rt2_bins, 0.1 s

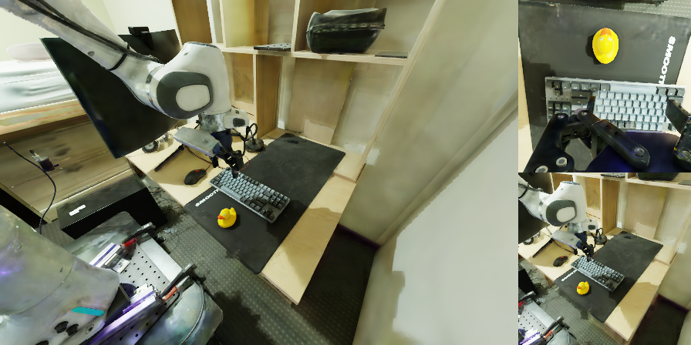R 448 -69 187, 0 0 -100, 1 100 0, 88. Camera 162 -418 552, 62 45 -65, 58 -81 -1

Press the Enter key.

0 128 128 128 128 128 128 0
